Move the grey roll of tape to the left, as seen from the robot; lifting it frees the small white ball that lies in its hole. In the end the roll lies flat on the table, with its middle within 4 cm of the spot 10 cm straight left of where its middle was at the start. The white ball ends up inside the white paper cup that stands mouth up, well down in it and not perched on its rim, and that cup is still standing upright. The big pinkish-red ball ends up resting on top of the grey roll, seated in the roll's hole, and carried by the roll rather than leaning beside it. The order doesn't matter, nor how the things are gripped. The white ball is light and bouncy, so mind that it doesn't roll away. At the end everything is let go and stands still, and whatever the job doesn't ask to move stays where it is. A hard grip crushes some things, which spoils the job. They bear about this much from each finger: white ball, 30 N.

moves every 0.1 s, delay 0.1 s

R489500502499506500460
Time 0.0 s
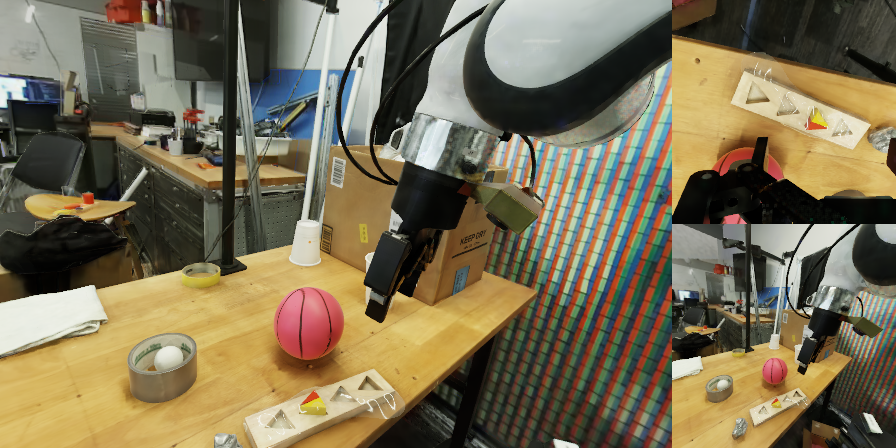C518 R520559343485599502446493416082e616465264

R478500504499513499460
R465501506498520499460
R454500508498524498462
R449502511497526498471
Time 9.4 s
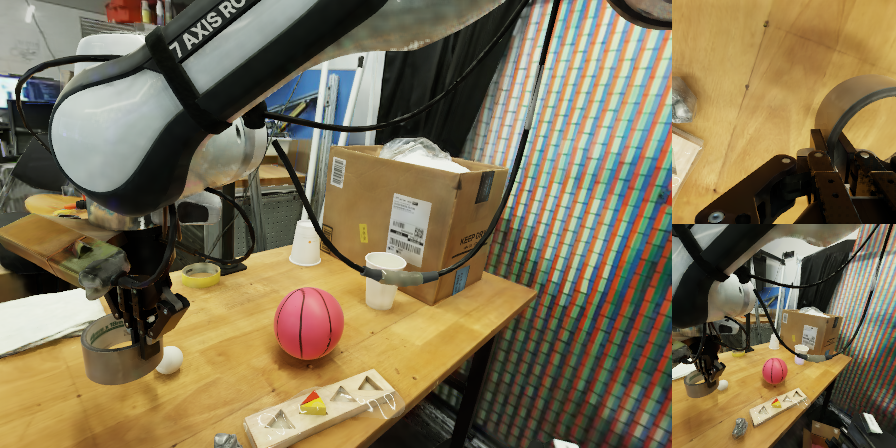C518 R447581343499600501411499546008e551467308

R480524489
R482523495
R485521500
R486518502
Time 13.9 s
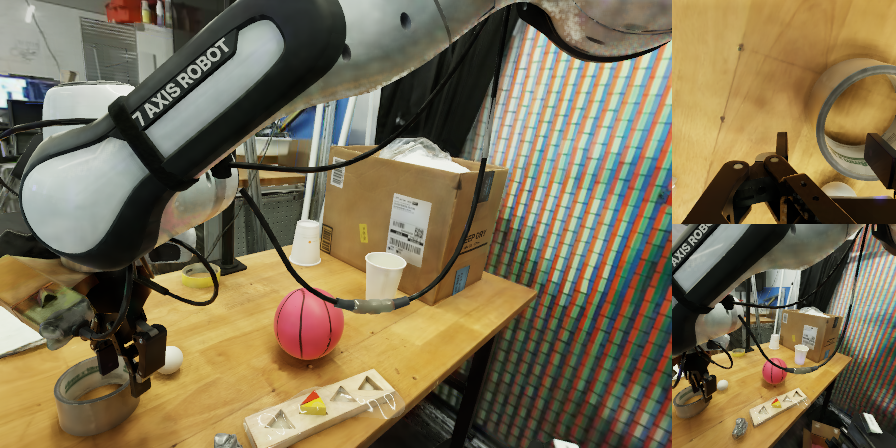C518 R441592342500600501412499547056e544473311

R508488534497514500500
R506495526497512500500
R503497518497510500500
R500498512496509500500
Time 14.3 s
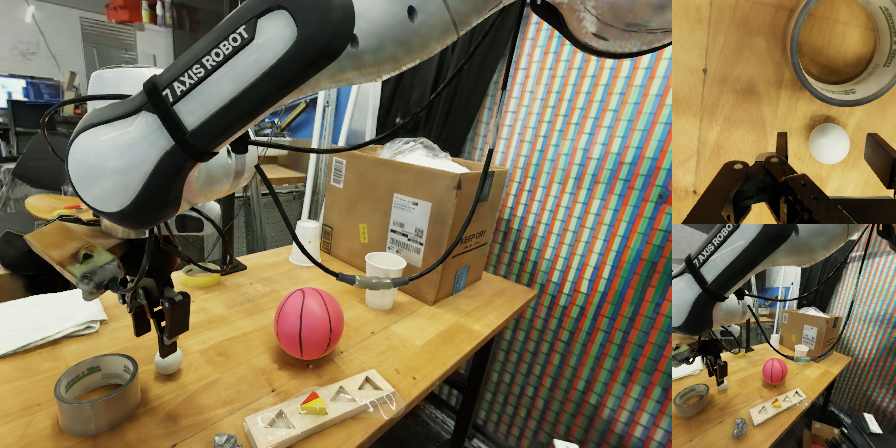C518 R445587356500600503419498559056e546472313

R498498509496508500500
R497498508496507501500
R497499507496506501500
R497499507496505501500
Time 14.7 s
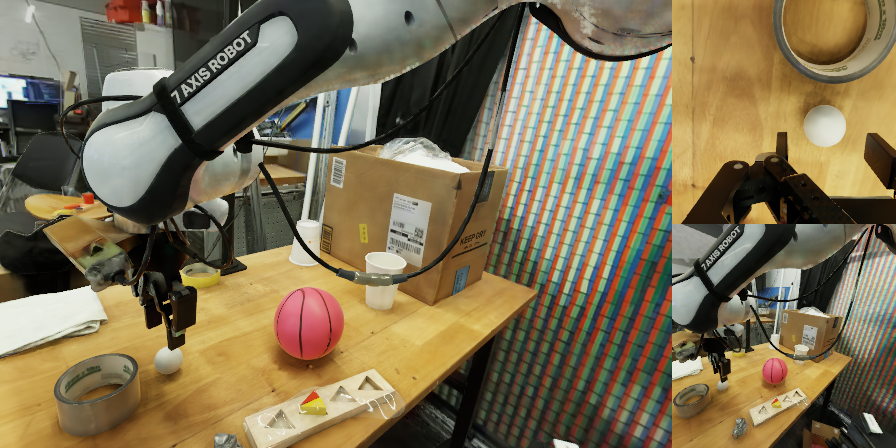C518 R446587360501600503423498563056e546472314

R497499506496505501500
R496499506496505501500
R496498504496504501500
R495498501496503501500
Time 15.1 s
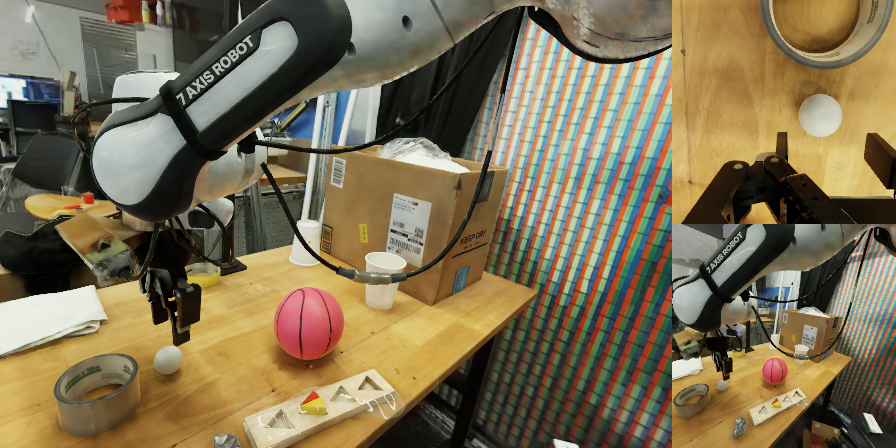C518 R447587363501600503425498566056e546473314

R495498499496503500500
R495498497496502500500
R495498497496502500500
R495498497497501501500
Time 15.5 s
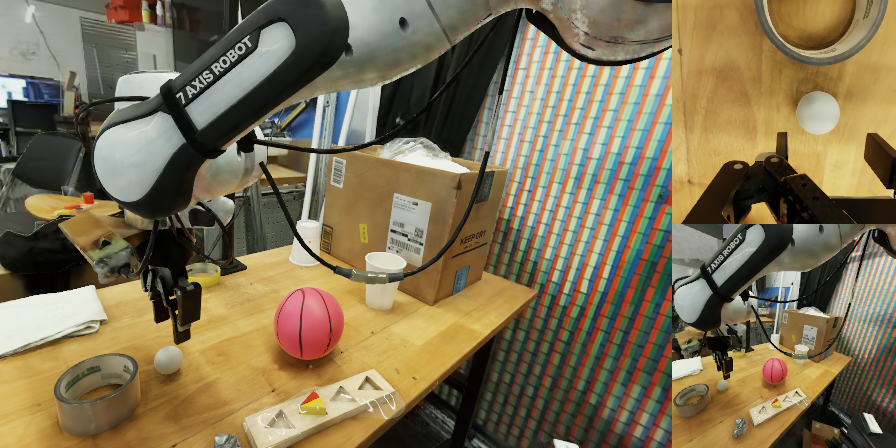C518 R446587363501600502426499567056e545473315

R496499498
R498499499
hold
hold
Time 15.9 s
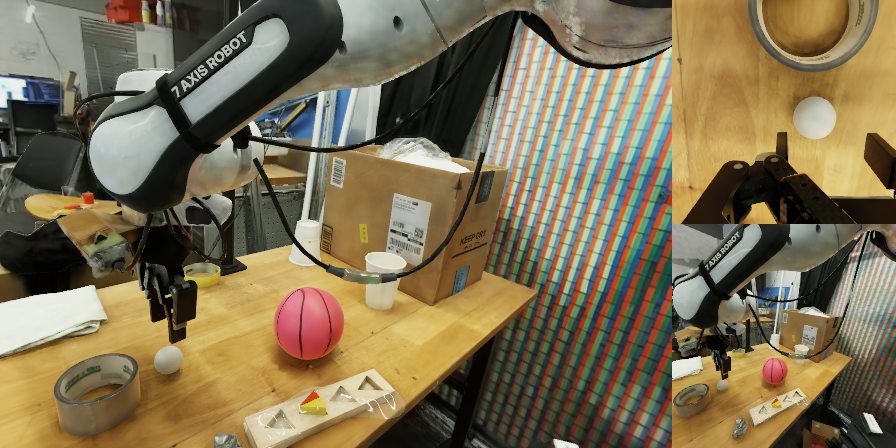C518 R445586363500600500427500569056e545474315

hold
R501510499
R501519500
R501519500
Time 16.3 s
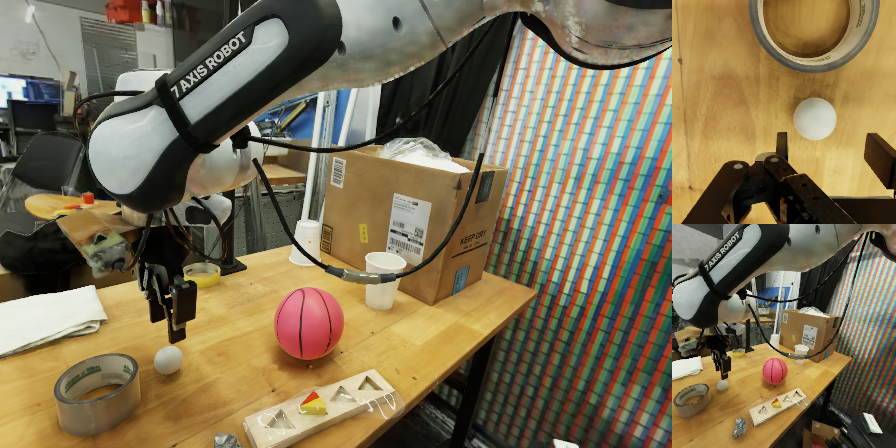C518 R445587363500600500427500568056e544474316

R499522501
R498520502
R497519503
R498517503
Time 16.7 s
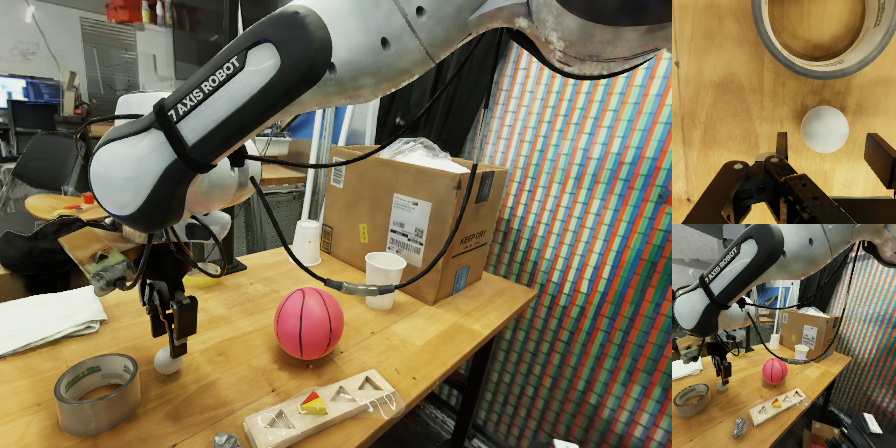C518 R446593362502600498427503568056e543476317

R498513504
R499512504503500502500
R499511504503500502500
R500511504503500502500
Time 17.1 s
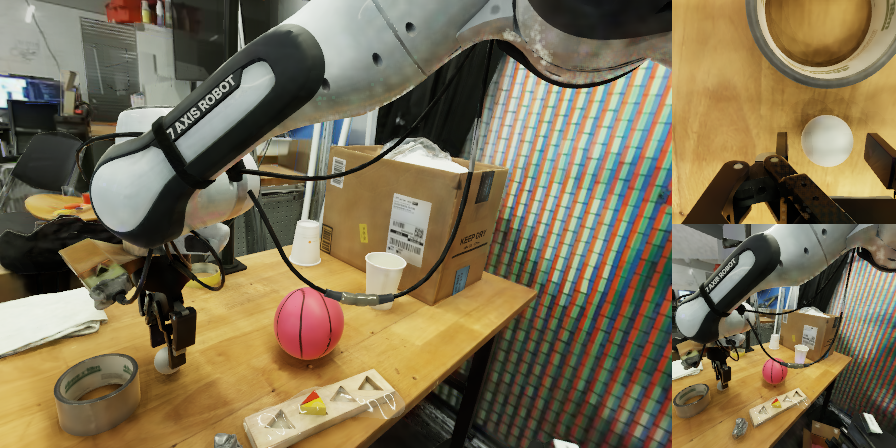C518 R445597362502600497427503568056e541478318

R500511505503500502500
R500510505503500502500
R501507505503500502500
R501505505503500501500
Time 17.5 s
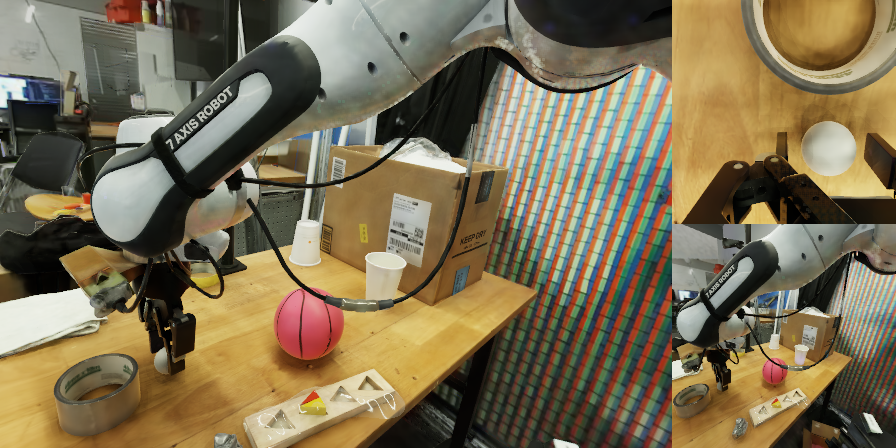C518 R445599362501600497427503568056e541479319

R501503505503500501500
R501502505503500502500
R501502505504500502500
R501502505504500502500
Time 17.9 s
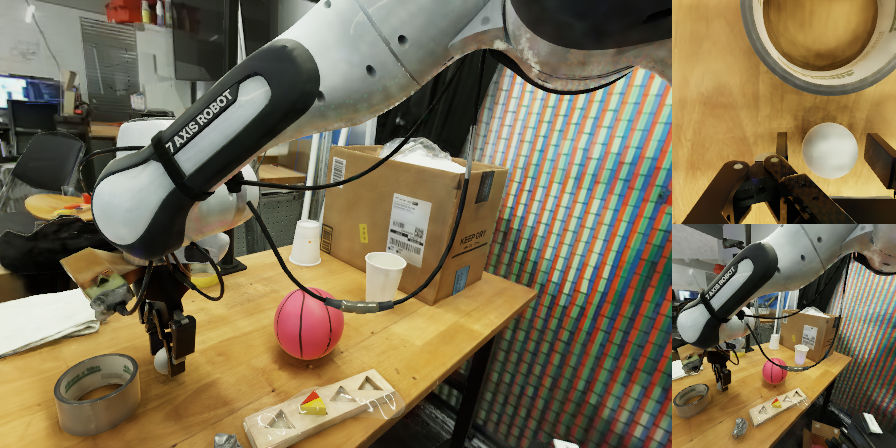C518 R445600362501600497427503568056e540479319

R502502504503500501500
R503502502
R503500500
R502499499
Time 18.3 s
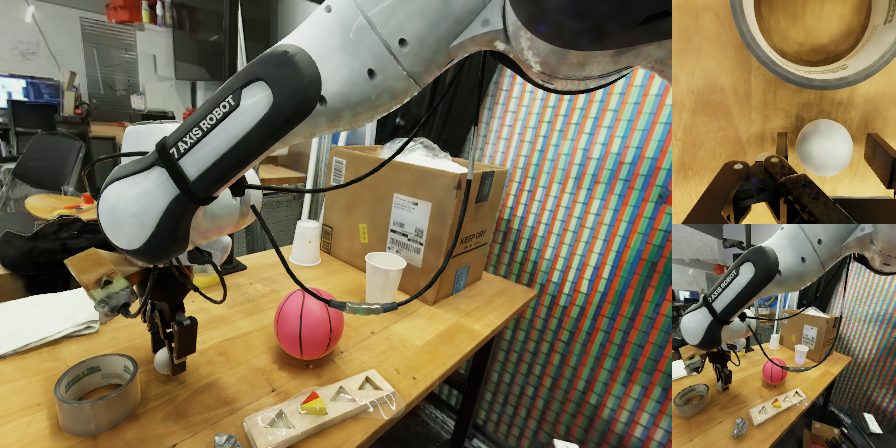C518 R445601363500600498427501568056e540479319

R501498499
R501497499
R502496500
R502497500
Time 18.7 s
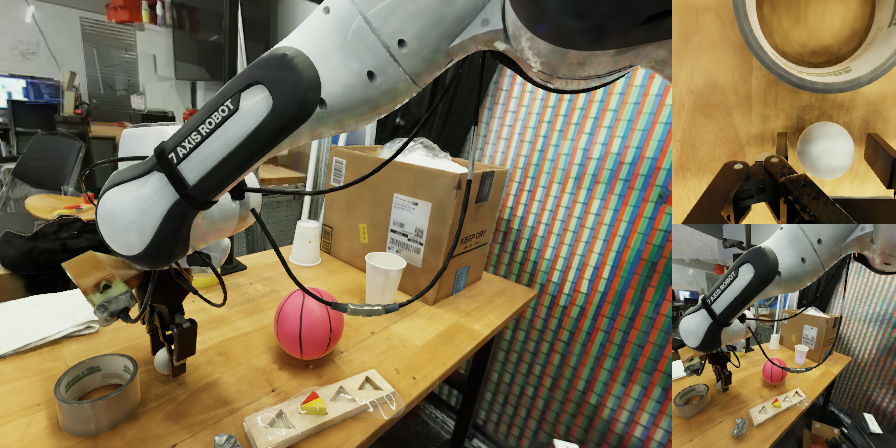C518 R445601363500600500426500567056e540479318

R502498500
hold
hold
hold
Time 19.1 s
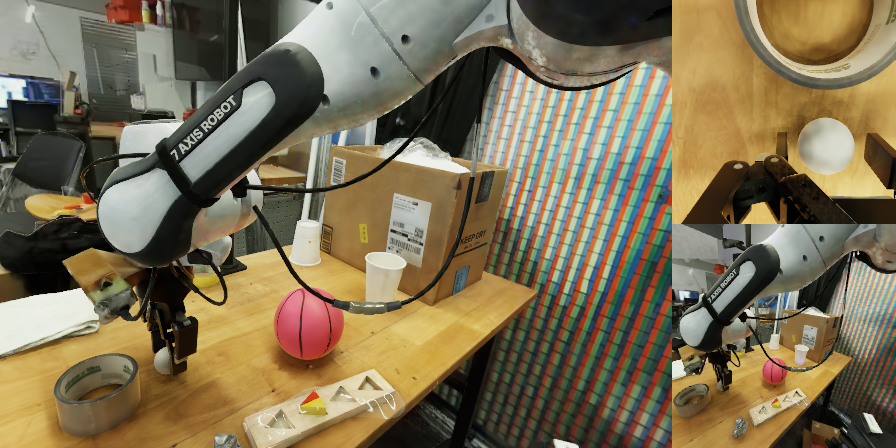C518 R445600363500600500427500568056e541478318

hold
hold
R500500500500500500482
R500500500500500500482
R500500500500500500485
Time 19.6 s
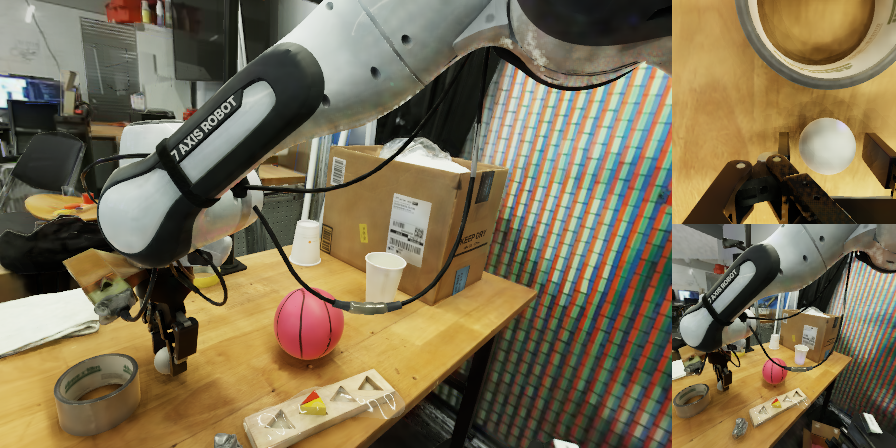C518 R445600363500600500427500568049e541478318

R500500500500500500495
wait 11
R500492500
R500484500
R503469502
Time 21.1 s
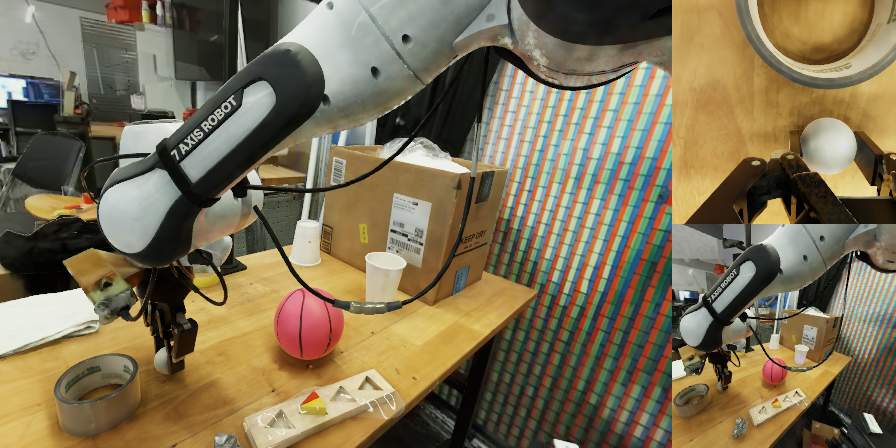C518 R445600363500600500427500568039e541478318

R507456504
R513449507
R518446510
R515461508
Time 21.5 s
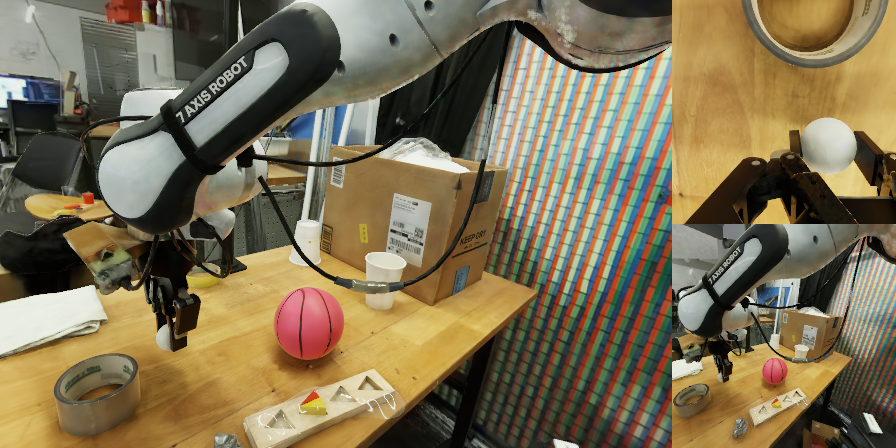C518 R447589365500600502427498569039e544474316

R510478503497498499500
R505493498496498500500
R503501495495497500500
R502503495495497500500
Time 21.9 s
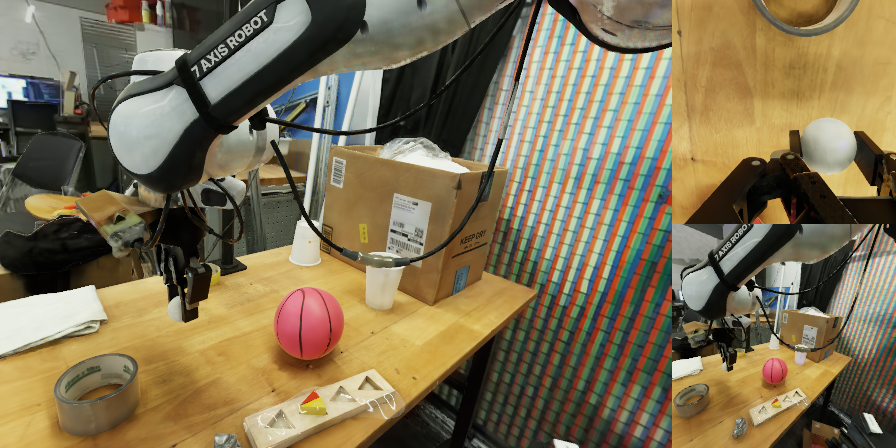C518 R449581368500600504428497569039e548471314

R501502495496498500500
R500500497497498500500
hold
hold
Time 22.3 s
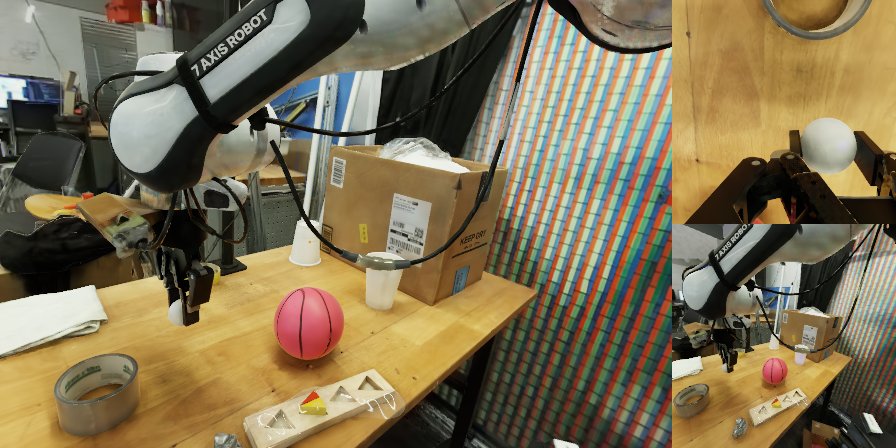C518 R450581366500600501427499568039e548471314

hold
hold
R498499501
R498499501
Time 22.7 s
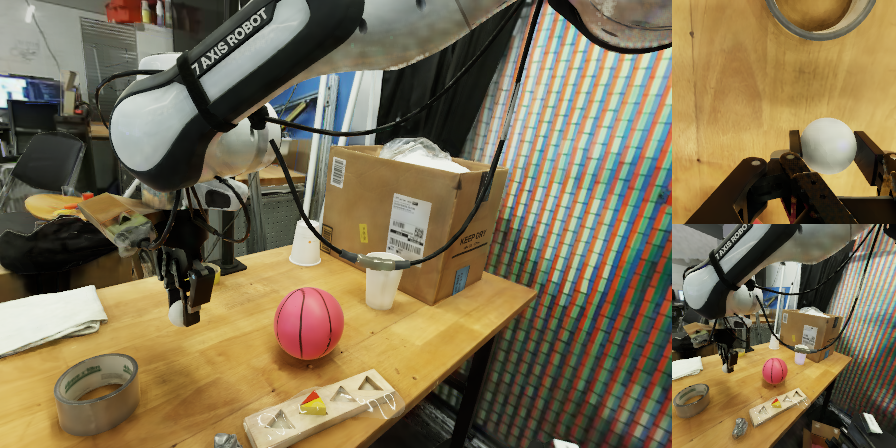C518 R450582366500600500426500568039e548471314

R498499501
R498499501
hold
hold
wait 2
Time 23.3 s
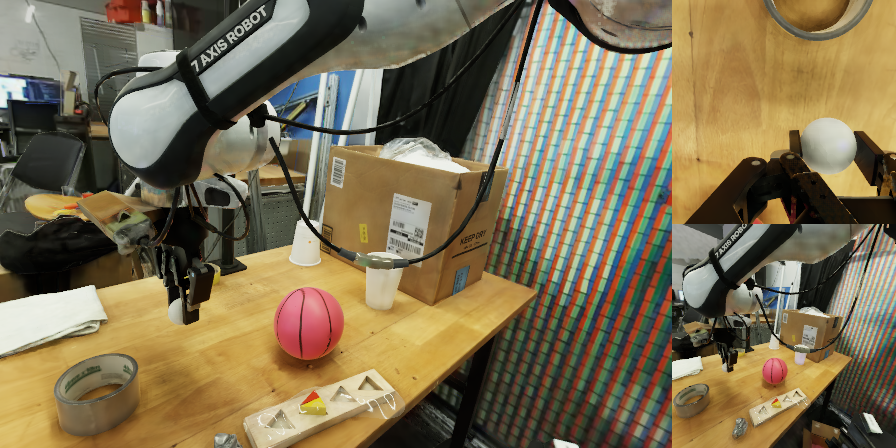C518 R450581366500600500426500568039e548471314

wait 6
R509494507500502499500
R518487514
R528480521501504498500
R535474526502504498500
R535472523502504499500
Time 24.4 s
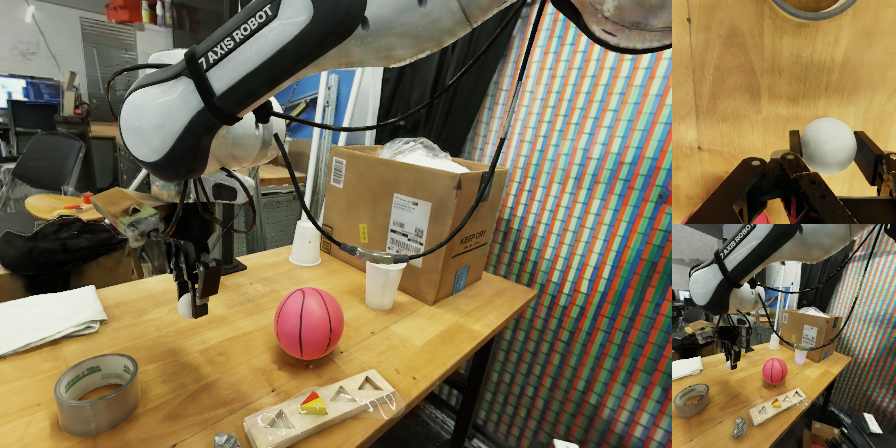C518 R452580369501600500428501569039e549471314

R537472522502503499500
R540473521502503498500
R542475520502503498500
R545477521503503498500
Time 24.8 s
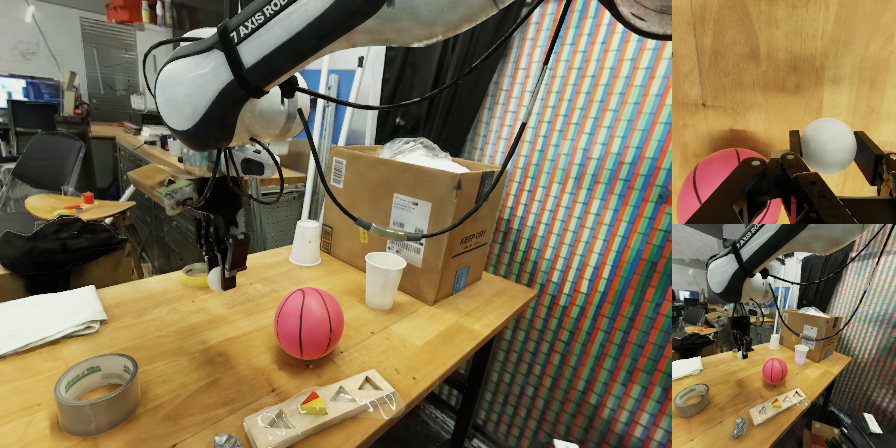C518 R462572379503600502431501573039e554468314

R547479522503503498500
R548481522503503498500
R549484523503503497500
R549487524503503497500
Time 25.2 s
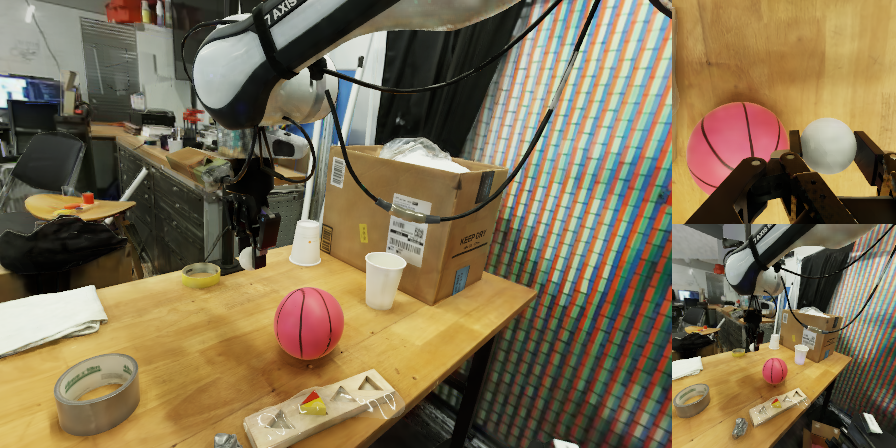C518 R471566386505600503434501575039e558466313

R549489524503503497500
R550492525504503497500
R551495525504503496500
R550496525504503496500
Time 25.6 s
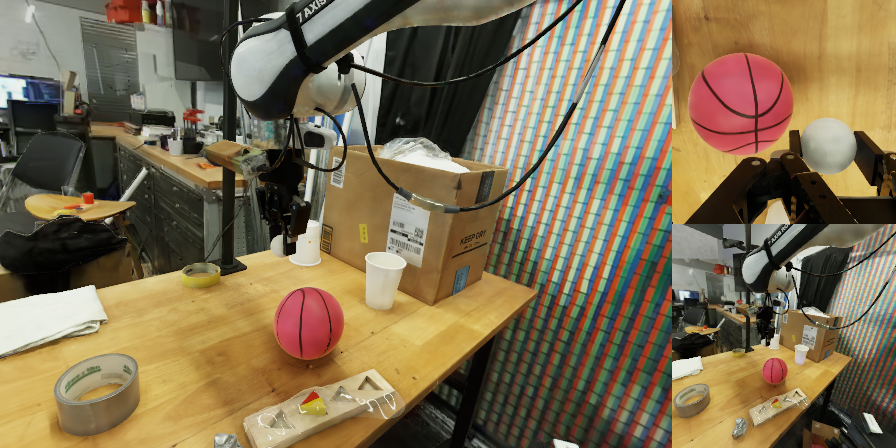C518 R483563396507600504438501579039e562464313

R550498525504503496500
R550499525504502497500
R549499525504502497500
R549499525504502497500
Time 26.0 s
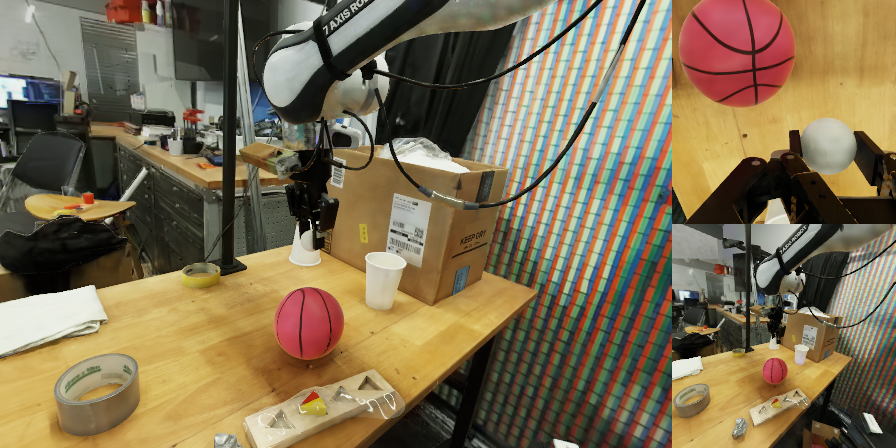C518 R494563404510599505442502581039e564464313

R548499526504502497500
R547500526504502497500
R546501526504502498500
R545502527504501498500
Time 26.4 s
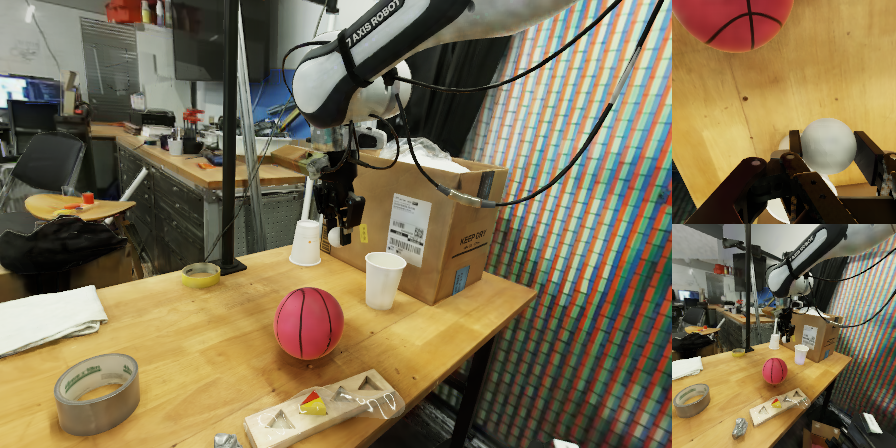C518 R508563413513599505446502584039e567464315

R544504528504501498500
R542506529504500499500
R538508528504499499500
R533509526504498500500
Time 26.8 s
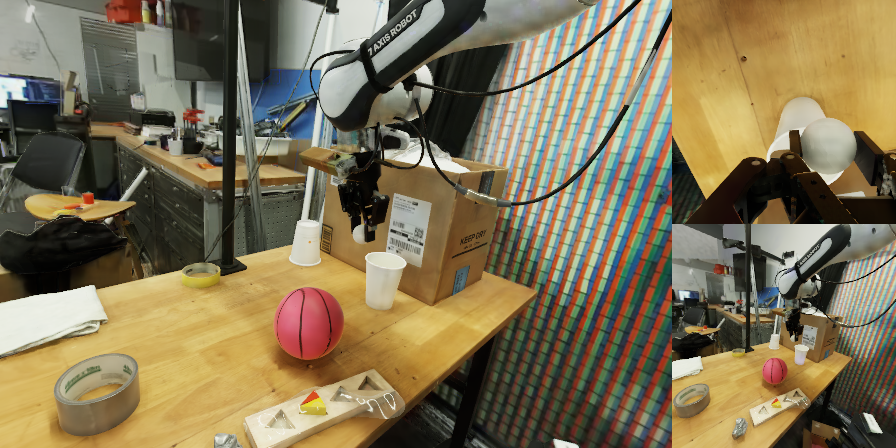C518 R521563421514599506448503586039e568464317

R527509522504498500500
R522508518503498500500
R518507515503498500500
R515506513503498500500
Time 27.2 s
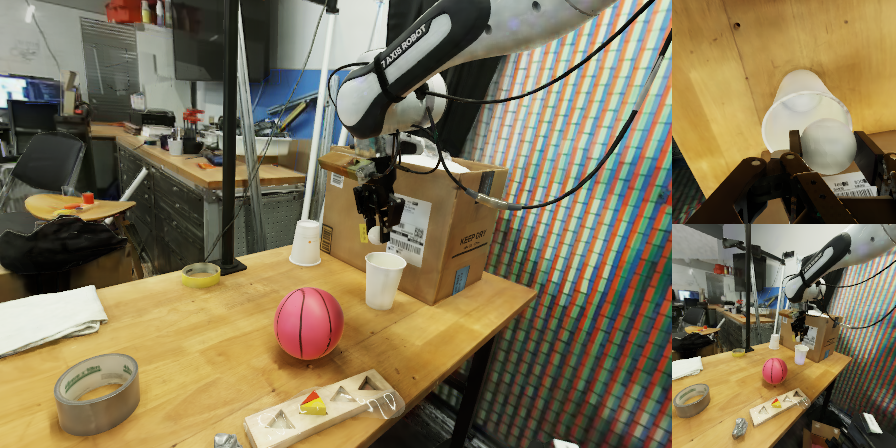C518 R529565426515599506448502586039e569464319

R512504512503498500500
R511504512503498500500
R510504512503498500500
R511504512503498500500
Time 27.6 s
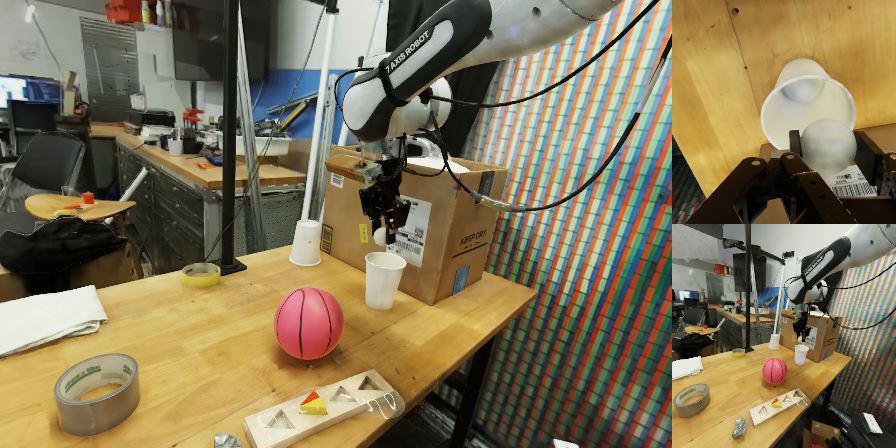C518 R532566428515599506448502585039e570465320

R511503512503498500500
R508503511503498500500
R506502509503498500500
R503501508503498500500
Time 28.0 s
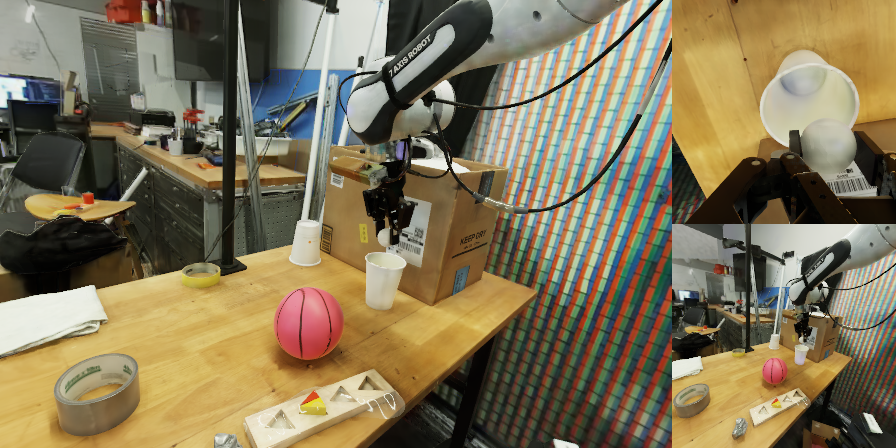C518 R534566430515599506448503585039e570465320

R503501508503498500500
R503501508503499500500
R503501507503499500500
R503501506
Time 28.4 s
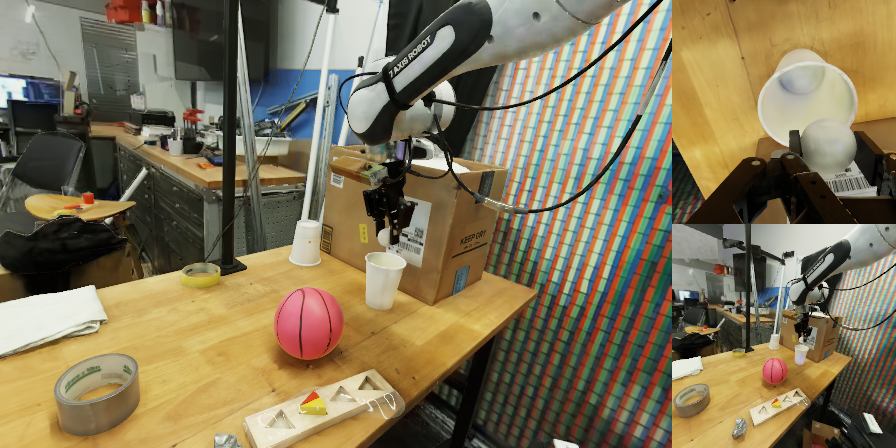C518 R534566430515599507448502585039e570465320

R503501504
R503501501
R502500499
hold
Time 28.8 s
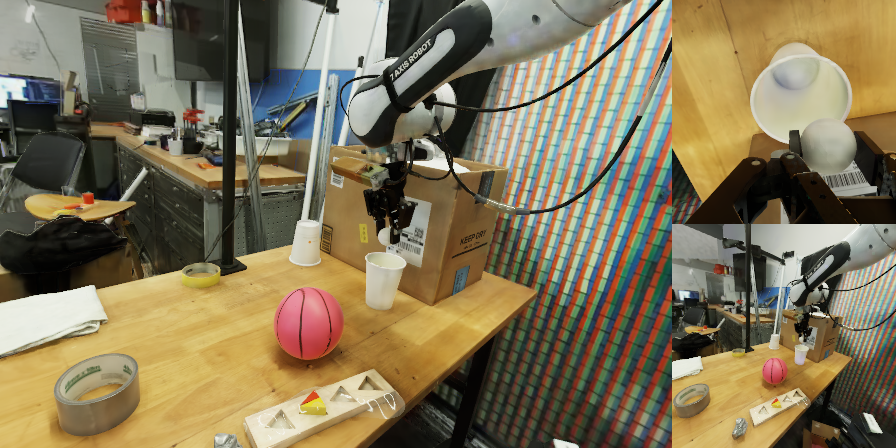C518 R534567432515598509447500585039e570465321

R501500498
R500500498
R500500498
R500500498
R500500498
R500500498
hold
R500499498
R500498499
R500498499
R500498499
R500499499
hold
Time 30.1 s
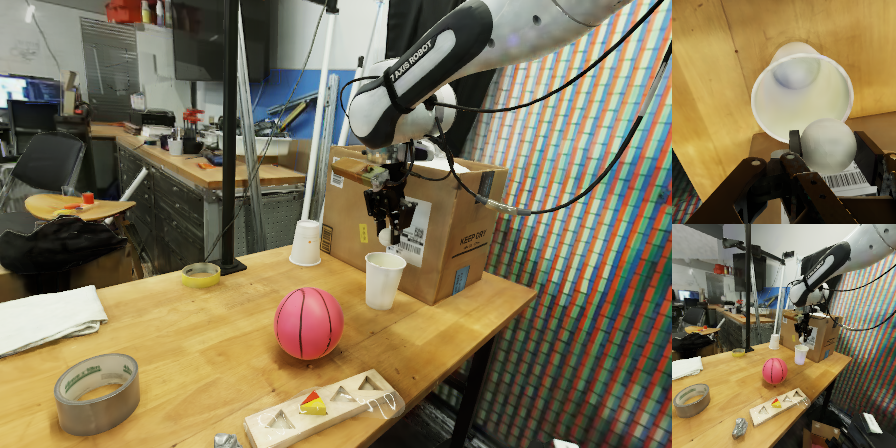C518 R535567432515598509447500585039e570465321

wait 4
R499507494
R499514489
R499524487
R498529488
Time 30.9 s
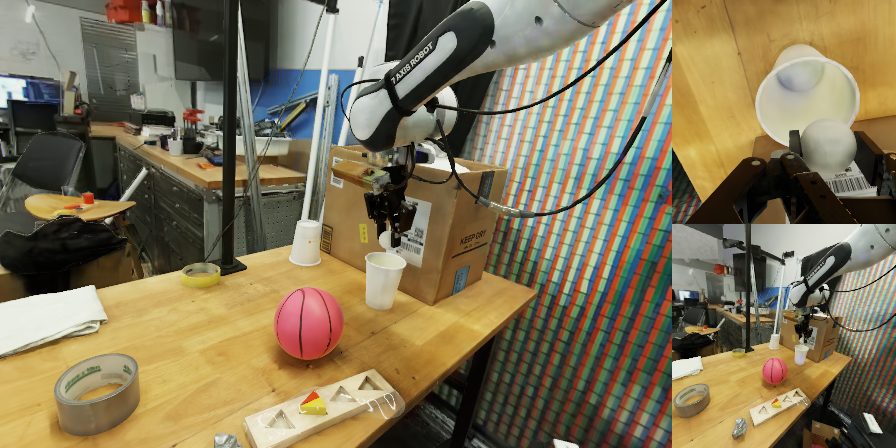C518 R535569430515598509446501584039e570465320

R498526490
R498523495
R498520499
R497519501
